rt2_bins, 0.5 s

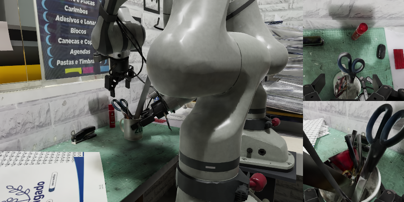R 462 -171 64, 69 54 -48, 61 -79 0, 82. L 512 -162 206, 24 -31 -92, -15 -95 28, 88. Camera -121 631 372, 50 -84 -20, -86 -51 0

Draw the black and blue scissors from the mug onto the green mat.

0 130 129 130 129 127 128 133 135 121 104 128 134 125 0
